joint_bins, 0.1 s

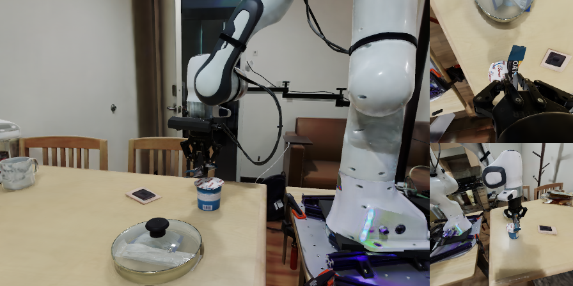R joints -22 5 2 -148 -1 154 86, 422 -157 127, 1 -1 -100, 97 -26 2, 31. Camera 257 614 399, 15 -96 -23, -99 -16 2

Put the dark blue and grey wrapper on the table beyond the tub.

128 128 128 128 128 128 128 1
